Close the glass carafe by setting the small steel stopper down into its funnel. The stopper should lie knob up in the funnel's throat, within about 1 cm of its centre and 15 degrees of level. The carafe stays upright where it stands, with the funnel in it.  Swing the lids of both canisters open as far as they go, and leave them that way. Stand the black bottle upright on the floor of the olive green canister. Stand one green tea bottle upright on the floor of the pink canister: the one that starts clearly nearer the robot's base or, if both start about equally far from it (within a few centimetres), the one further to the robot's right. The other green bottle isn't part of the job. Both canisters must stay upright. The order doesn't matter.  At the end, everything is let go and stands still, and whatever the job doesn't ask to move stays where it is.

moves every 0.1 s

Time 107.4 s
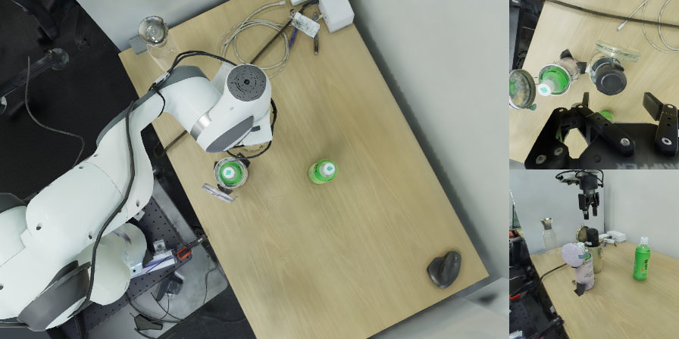C586 R501773301500600500555500583080e417661227

R501499501
R501499501
R501499501
hold
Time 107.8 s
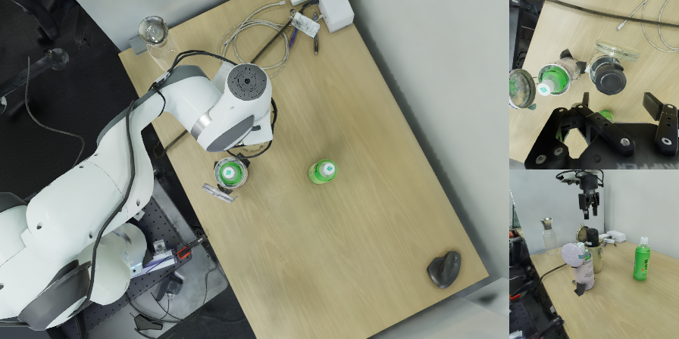C586 R501773301500600500556500583080e417661227

hold
hold
hold
hold
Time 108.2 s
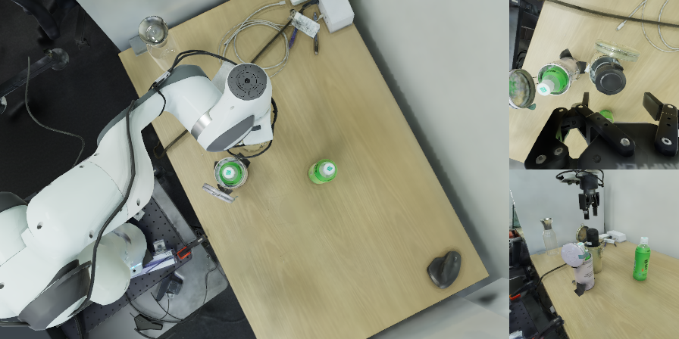C586 R501773301500600500556500583080e417661227

hold
hold
hold
hold
